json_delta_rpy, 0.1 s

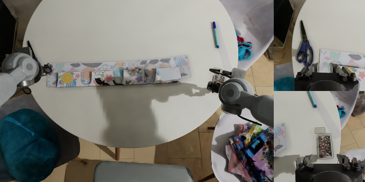R 536 -282 62, 44 -11 -89, -22 -98 1, 69. L 572 434 68, 44 10 -89, 21 -98 0, 36. Camera 111 29 1058, 37 2 -93, 6 -100 0

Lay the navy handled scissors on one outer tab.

{"right": {"grip": 0.78}, "left": {"position": {"x": 2.4, "y": 3.7, "z": -0.4}, "rotation": {"roll": -0.1, "pitch": 0.0, "yaw": 0.4}, "grip": 0.52}}
